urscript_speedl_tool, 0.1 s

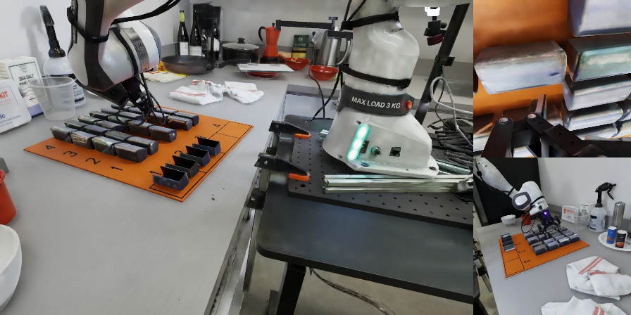R -293 310 782, -6 91 41, -89 -24 38, 87. Camera 350, 3 50 87, 100 -5 0

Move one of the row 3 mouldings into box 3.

speedl(in_tool([0.000, -0.003, 0.006, 0.00, 0.00, 0.00]), a=5)
rq_move(0)
